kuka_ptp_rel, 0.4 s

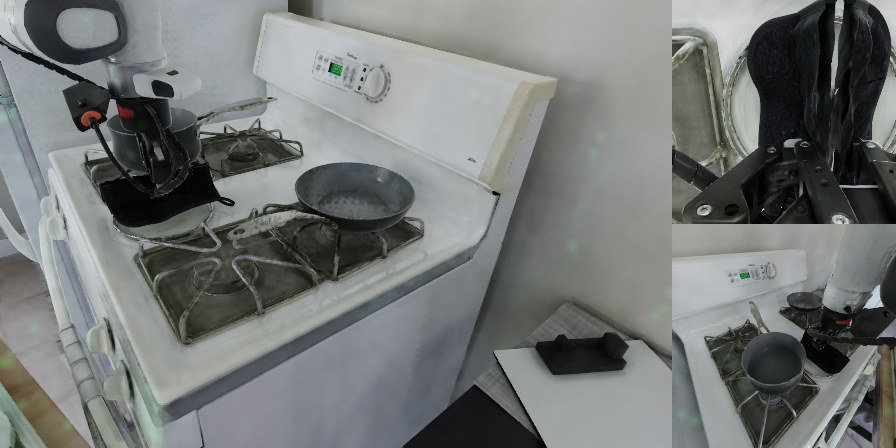R joints -48 -21 74 -149 31 140 18, 394 162 58, 0 -1 -100, 33 94 -1, 24. Camera 68 -461 420, 68 50 -55, 62 -78 6

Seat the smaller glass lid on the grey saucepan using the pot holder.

PTP_REL {A1 2.81, A2 -1.97, A3 -3.27, A4 0.45, A5 0.54, A6 -2.97, A7 -0.15}
GRIP(0.0)
